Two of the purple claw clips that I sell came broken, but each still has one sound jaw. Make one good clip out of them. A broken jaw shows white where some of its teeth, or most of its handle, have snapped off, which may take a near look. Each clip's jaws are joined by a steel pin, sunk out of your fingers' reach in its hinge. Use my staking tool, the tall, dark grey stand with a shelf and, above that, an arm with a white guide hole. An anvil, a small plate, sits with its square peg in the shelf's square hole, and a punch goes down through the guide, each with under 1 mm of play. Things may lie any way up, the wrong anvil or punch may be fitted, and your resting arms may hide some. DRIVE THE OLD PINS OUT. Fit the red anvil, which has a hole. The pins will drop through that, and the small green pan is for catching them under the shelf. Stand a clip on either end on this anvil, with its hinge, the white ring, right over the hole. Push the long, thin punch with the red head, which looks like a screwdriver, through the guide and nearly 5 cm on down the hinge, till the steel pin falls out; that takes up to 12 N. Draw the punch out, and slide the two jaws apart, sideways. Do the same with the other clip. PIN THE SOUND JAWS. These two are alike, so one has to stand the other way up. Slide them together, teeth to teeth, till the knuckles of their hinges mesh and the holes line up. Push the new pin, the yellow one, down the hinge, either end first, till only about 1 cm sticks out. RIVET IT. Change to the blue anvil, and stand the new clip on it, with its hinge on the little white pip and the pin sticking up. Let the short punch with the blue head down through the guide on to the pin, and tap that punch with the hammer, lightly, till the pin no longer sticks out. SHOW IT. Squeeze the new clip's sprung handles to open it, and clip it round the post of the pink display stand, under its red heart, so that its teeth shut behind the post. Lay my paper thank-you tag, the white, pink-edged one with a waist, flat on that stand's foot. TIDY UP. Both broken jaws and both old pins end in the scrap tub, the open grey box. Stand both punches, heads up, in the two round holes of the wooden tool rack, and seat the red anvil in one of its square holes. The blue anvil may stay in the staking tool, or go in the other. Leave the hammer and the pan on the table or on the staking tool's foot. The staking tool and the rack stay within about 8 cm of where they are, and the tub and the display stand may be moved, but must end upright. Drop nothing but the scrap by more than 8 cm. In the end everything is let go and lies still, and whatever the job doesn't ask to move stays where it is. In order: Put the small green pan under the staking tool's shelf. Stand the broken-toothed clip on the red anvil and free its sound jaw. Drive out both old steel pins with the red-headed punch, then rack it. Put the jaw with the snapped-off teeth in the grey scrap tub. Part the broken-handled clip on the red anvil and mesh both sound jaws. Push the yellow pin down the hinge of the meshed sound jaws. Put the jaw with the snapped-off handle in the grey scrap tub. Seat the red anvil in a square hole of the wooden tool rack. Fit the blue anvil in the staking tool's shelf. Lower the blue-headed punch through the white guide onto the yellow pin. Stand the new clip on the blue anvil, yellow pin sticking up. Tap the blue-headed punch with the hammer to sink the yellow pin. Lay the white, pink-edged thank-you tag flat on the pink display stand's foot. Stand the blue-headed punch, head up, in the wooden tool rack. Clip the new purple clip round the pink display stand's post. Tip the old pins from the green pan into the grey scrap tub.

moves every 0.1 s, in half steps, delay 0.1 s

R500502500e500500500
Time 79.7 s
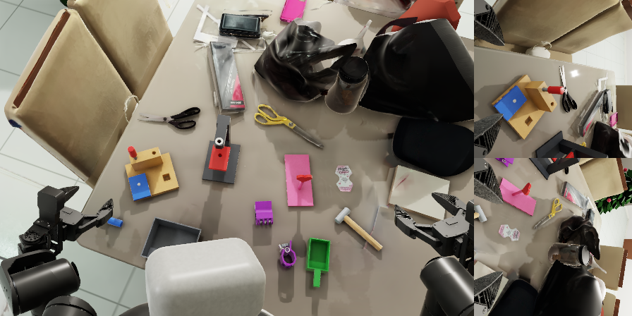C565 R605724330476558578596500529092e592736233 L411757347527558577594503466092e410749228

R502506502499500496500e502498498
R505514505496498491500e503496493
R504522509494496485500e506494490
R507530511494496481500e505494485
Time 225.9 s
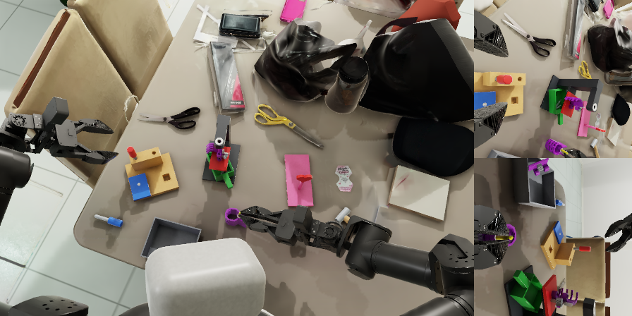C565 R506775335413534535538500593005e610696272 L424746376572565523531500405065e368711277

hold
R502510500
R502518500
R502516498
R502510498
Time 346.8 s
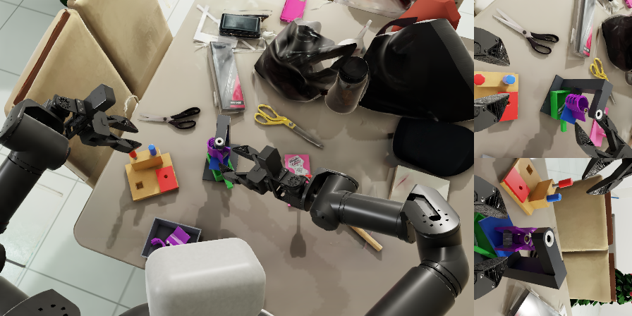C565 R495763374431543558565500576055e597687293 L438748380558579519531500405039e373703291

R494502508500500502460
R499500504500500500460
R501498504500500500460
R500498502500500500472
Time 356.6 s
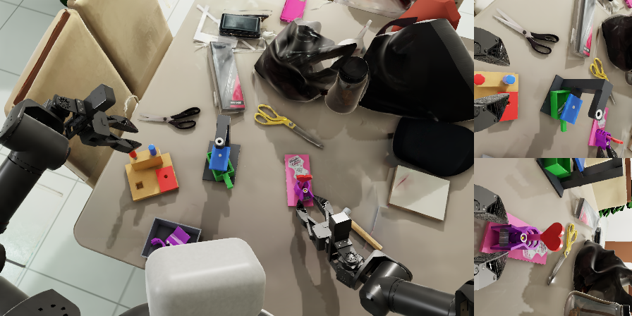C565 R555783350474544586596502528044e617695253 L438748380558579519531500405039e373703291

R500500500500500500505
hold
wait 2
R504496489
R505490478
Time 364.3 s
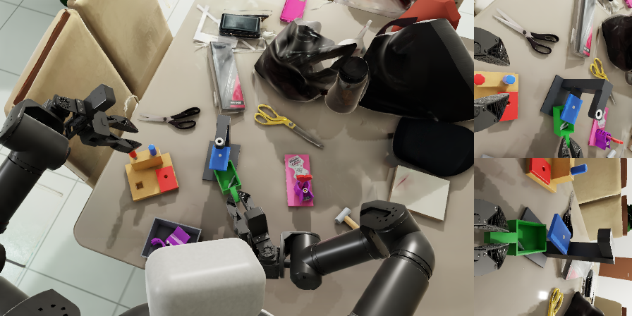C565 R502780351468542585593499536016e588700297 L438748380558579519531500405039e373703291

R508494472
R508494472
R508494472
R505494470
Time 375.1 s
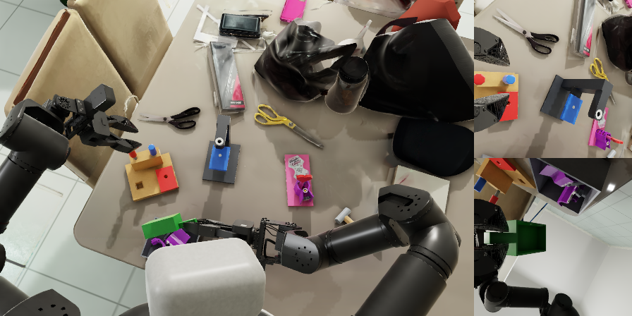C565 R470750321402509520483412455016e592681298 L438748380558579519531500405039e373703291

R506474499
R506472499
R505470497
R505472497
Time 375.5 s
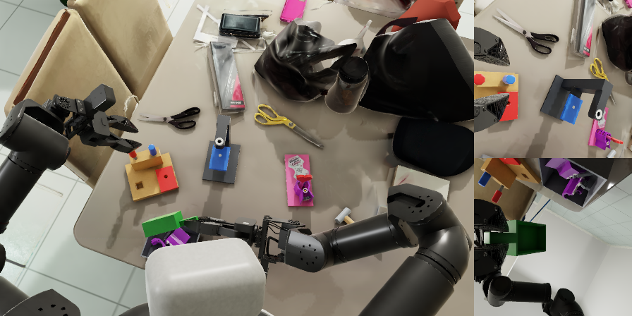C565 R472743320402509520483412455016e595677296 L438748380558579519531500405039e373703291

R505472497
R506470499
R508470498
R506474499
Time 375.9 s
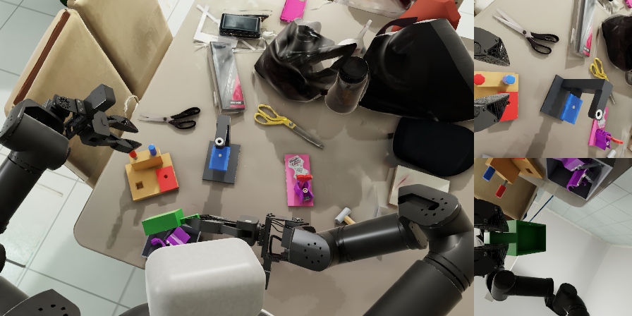C565 R473738320402509520483412455016e597672293 L438748380558579519531500405039e373703291

R505474497
R505472497
R506472499
R506472499
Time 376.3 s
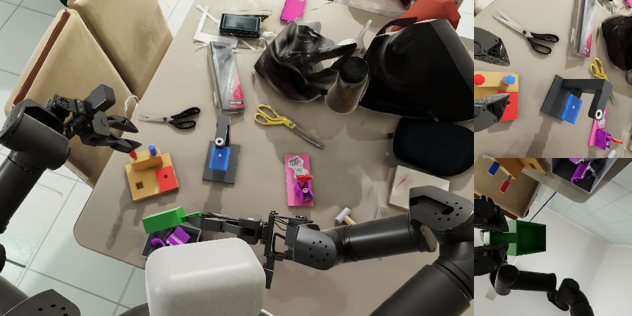C565 R474733320402509520483412455016e600669290 L438748380558579519531500405039e373703291

R505470497
R505470497
R506470499
R506474499
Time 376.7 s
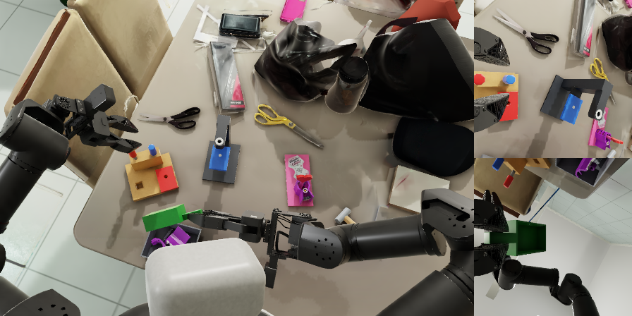C565 R475727319402509520483412455016e602665287 L438748380558579519531500405039e373703291

R506474499
R505474497
R506470499
R506470499
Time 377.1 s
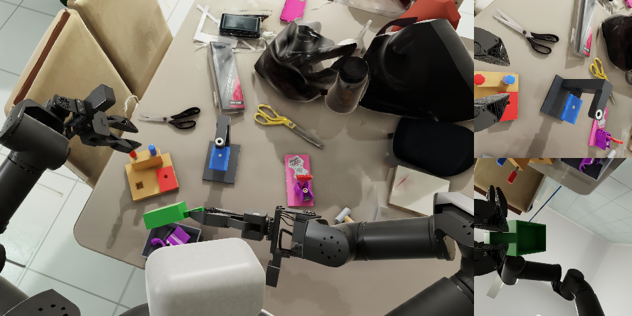C565 R476722319402509520483412455016e604662283 L438748380558579519531500405039e373703291

R506470499
R505470497
R505470497
R506474499
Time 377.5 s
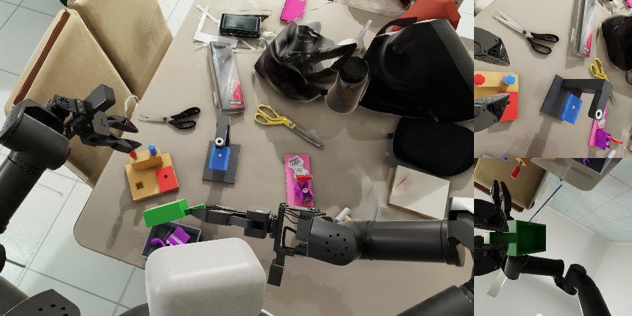C565 R478715319402509520483412455016e606659278 L438748380558579519531500405039e373703291

R504486499
hold
hold
hold
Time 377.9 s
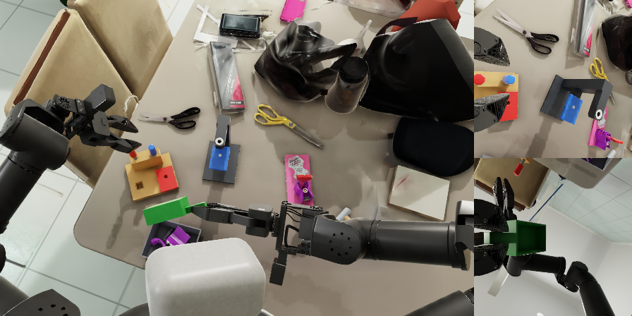C565 R478713319402509520483412455016e607659276 L438748380558579519531500405039e373703291

R499506496494502499490e502502500
R503518495484504504490e504512501
R508534490469506509490e507528503
R513552487452508513490e509542502
R517562484439512518490e512554499
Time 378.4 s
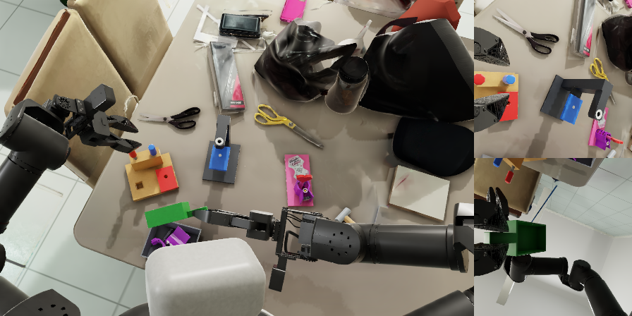C565 R480720317403509522486404477016e609663276 L438748380558579519531500405039e373703291

R518568481431518522490e513562495
R521572477422522526490e514568491
R527576475417526531490e514572482
R534578478413532534490e513572476
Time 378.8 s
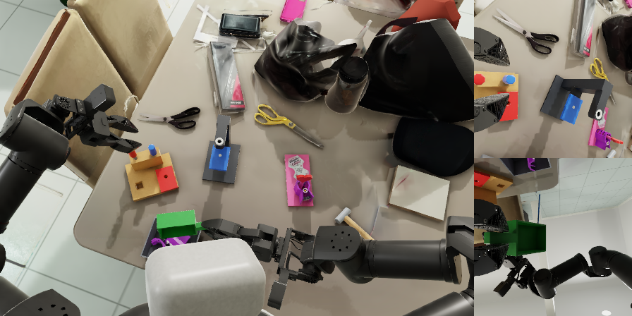C565 R484733313406505534507405532016e611676274 L438748380558579519531500405039e373703291

R540584478411536535490e513570468
R547586481415540534490e511564460
R558592483417546531490e511558457
R565598479422548526490e510548453
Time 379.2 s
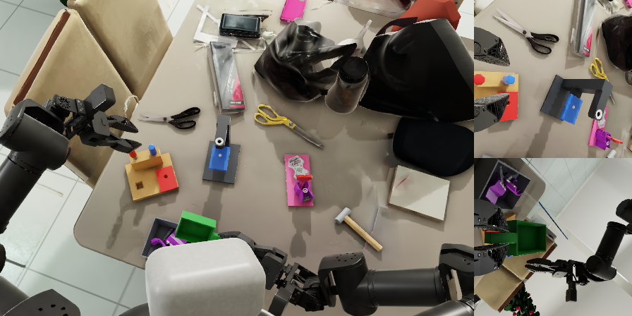C565 R493748310416509554539441571016e614687268 L438748380558579519531500405039e373703291

R570600474429548522490e510540453
R573598471438546516490e506532455
R570592465445540512490e505522460
R562576465457534510490e505516466
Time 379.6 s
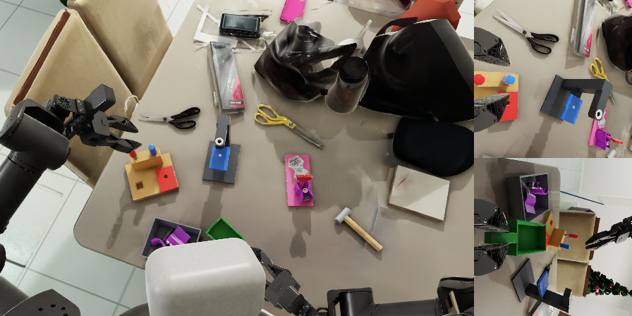C565 R508768306436529571570485570016e615695259 L438748380558579519531500405039e373703291

R547556471470526505490e502512475
R526534480482516502490e501506485
R508510492494506501490e501502494
hold
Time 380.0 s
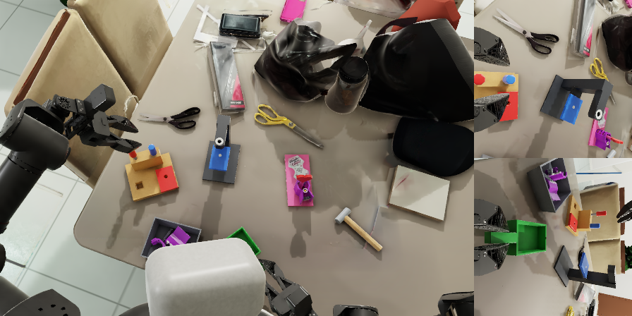C565 R517779301447542574581500558016e616697254 L438748380558579519531500405039e373703291

hold
hold
hold
hold
hold
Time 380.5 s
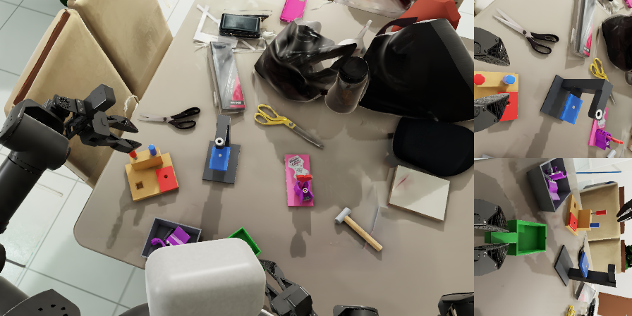C565 R516778302447542574581500558016e616698254 L438748380558579519531500405039e373703291

R500512500
R500524500
R500530498
R500522498
R500516498
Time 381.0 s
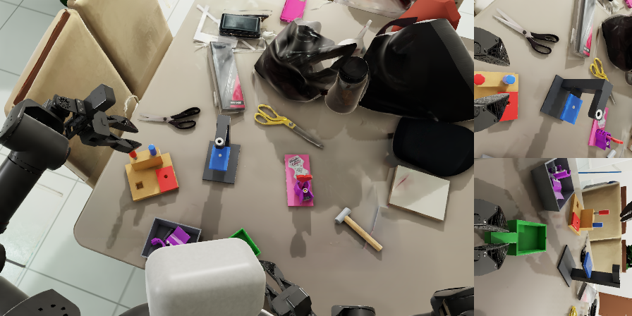C565 R517782302447541574581500558016e614701257 L438748380558579519531500405039e373703291

R500512500
R500508500
hold
R500502500498500500523
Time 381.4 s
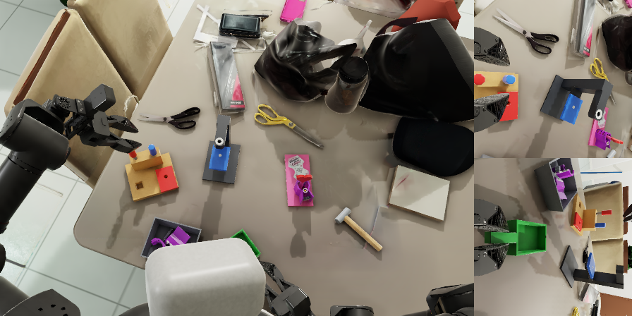C565 R516784301447541574581500558016e613702258 L438748380558579519531500405039e373703291

R500502500498500500523
R500502500500500500520
R500502500500500500508
hold
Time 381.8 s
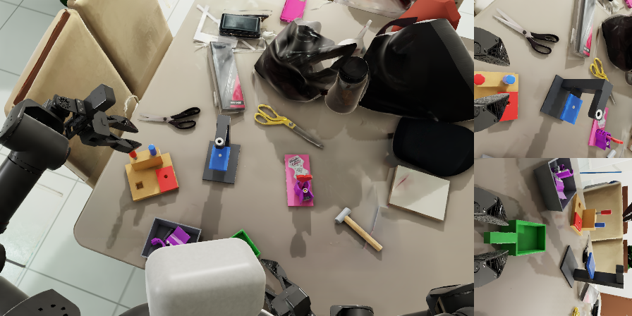C565 R516784302447541574581500558036e613702258 L438748380558579519531500405039e373703291

hold
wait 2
R505492493
R509482486
R511476483
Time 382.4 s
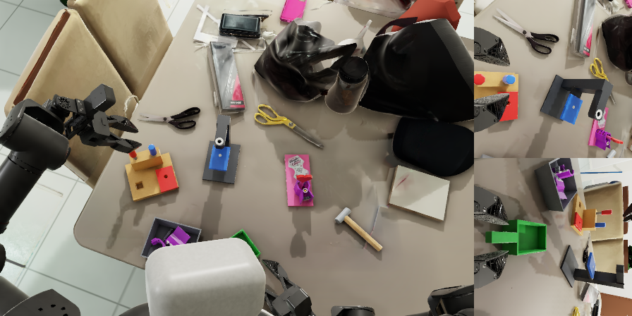C565 R517784301447542574581500558037e614701257 L438748380558579519531500405039e373703291

R509474486
R509474486
R509474486
R511476485
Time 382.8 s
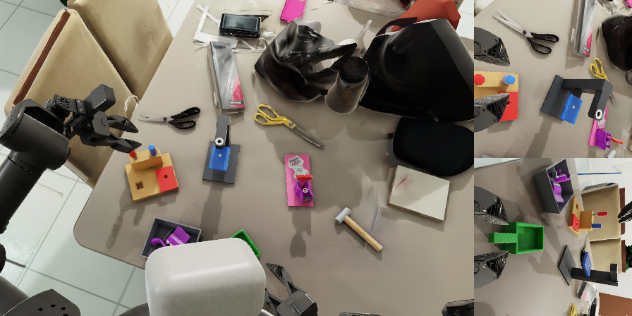C565 R519779297447542574581500558037e617696250 L438748380558579519531500405039e373703291

R506484492
R505482495
R505476493
R506472490
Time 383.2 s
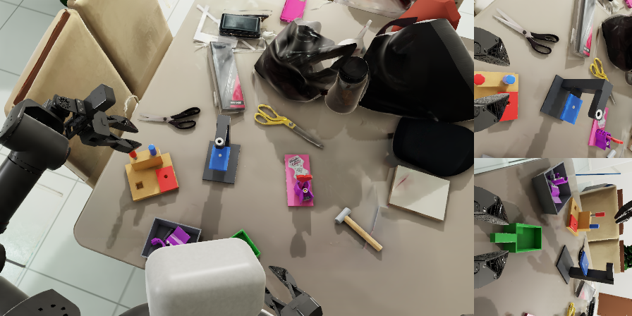C565 R521775295447542574581500559037e618692243 L438748380558579519531500405039e373703291

R506470490
R506470492
R508470492
R508470492
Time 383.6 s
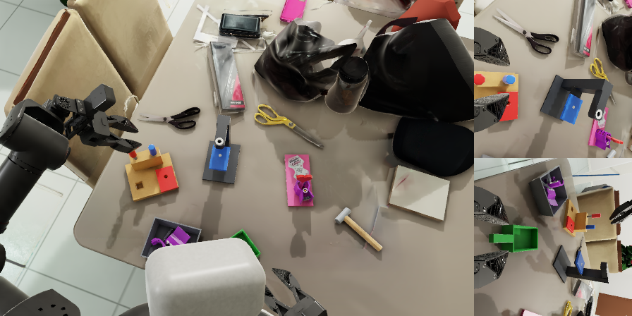C565 R523770292446542573581501559037e619686230 L438748380558579519531500405039e373703291

R509470494
R506470492
R506472492
R503482497
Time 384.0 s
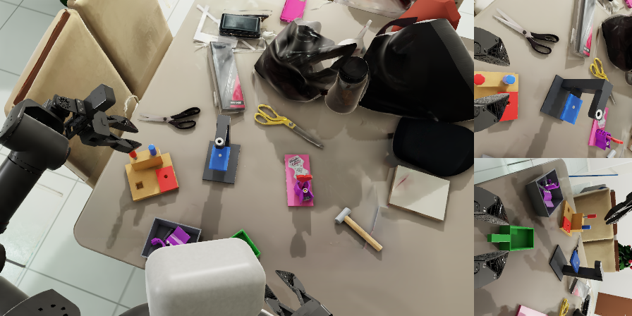C565 R524765291447542574581500559037e618681221 L438748380558579519531500405039e373703291

R502494500
hold
hold
hold
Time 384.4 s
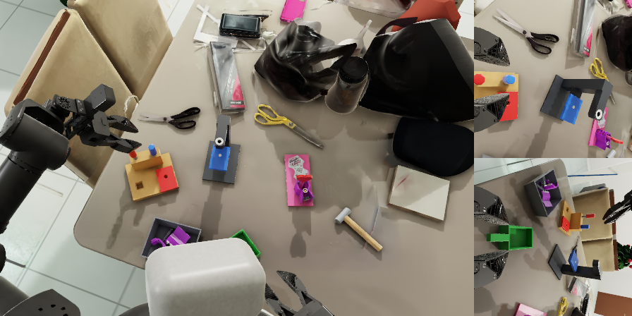C565 R525764290447542574581500558037e617679218 L438748380558579519531500405039e373703291

hold
hold
hold
hold
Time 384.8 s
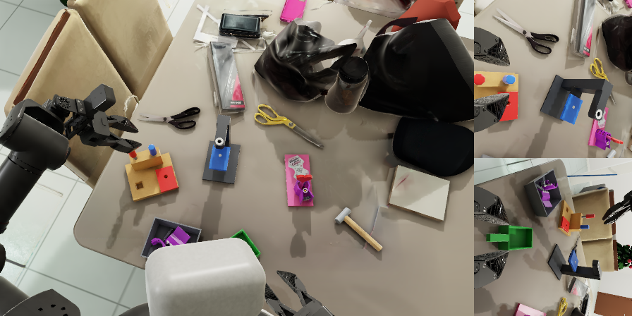C565 R525763290447541574581500558037e617679218 L438748380558579519531500405039e373703291

hold
hold
hold
hold
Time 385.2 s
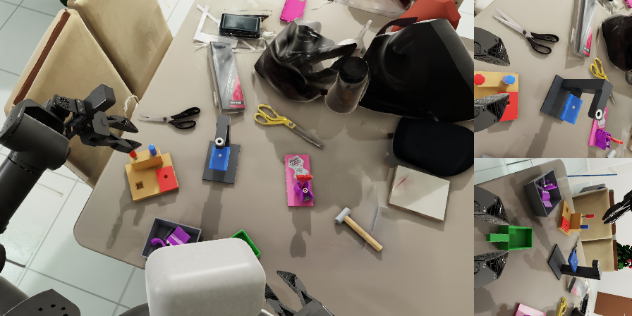C565 R525763290447541574581500558037e617679217 L438748380558579519531500405039e373703291

hold
hold
hold
hold
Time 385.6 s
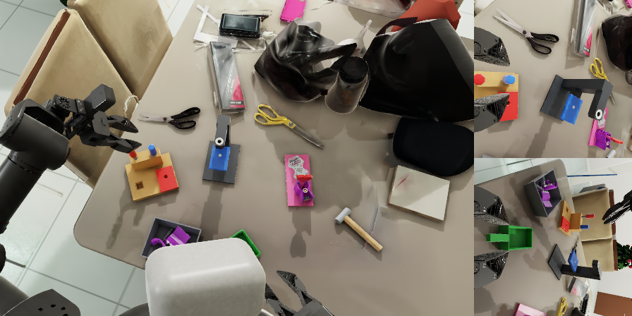C565 R525763290447541574581500558037e617679217 L438748380558579519531500405039e373703291

done
